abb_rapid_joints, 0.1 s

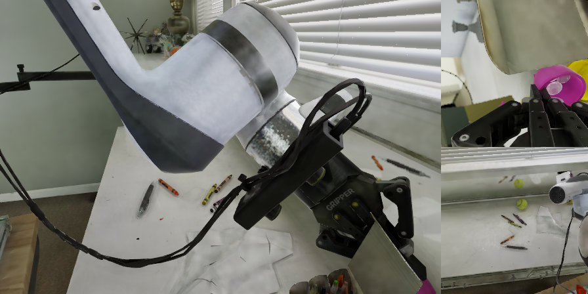R joints -15 18 -14 -122 -107 155 39, 576 -356 109, 39 -71 -58, -35 47 -81, 4. Camera 286 -483 344, 40 84 -37, 90 -43 0
MoveAbsJ [-15.0,17.7,-13.5,-121.7,-107.0,154.6,38.7], vmax, fine, tool0;
g_MoveTo 4.3;

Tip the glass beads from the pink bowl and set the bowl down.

MoveAbsJ [-12.4,20.3,-13.3,-122.9,-117.7,143.7,49.5], vmax, fine, tool0;
g_MoveTo 0.2;
